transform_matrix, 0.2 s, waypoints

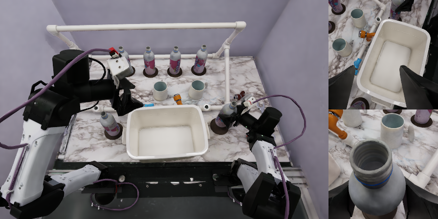R 276 -277 144, 78 59 -19, 60 -80 1, 64. L 200 108 404, 37 -85 -38, -92 -40 0, 74. Camera -112 25 855, 49 -1 -87, -2 -100 0
right matrix: 0.146 0.602 0.785 0.276 0.121 -0.798 0.590 -0.277 0.982 0.009 -0.190 0.144; gripper: 0.064
left matrix: 0.152 -0.916 0.372 0.200 -0.345 -0.401 -0.848 0.108 0.926 0.000 -0.377 0.404; gripper: 0.074

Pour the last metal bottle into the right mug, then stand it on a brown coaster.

right matrix: 0.149 0.624 0.767 0.271 0.112 -0.781 0.614 -0.273 0.982 -0.005 -0.186 0.139; gripper: 0.057
left matrix: 0.152 -0.916 0.371 0.201 -0.345 -0.401 -0.849 0.108 0.926 0.001 -0.377 0.405
